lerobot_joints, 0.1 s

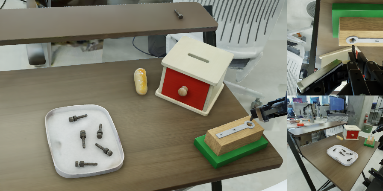R joints -32 25 1 -127 88 150 -134, 539 -248 103, 59 24 -77, -38 93 0, 13. Camera -97 213 690, 74 -22 -63, -17 -98 15
{"j1.pos": -31.7, "j2.pos": 24.5, "j3.pos": 0.9, "j4.pos": -126.7, "j5.pos": 87.7, "j6.pos": 149.6, "j7.pos": -133.6, "grip.pos": 15}

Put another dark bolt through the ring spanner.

{"j1.pos": -31.9, "j2.pos": 26.1, "j3.pos": 1.0, "j4.pos": -126.1, "j5.pos": 89.2, "j6.pos": 149.8, "j7.pos": -135.3, "grip.pos": 0}
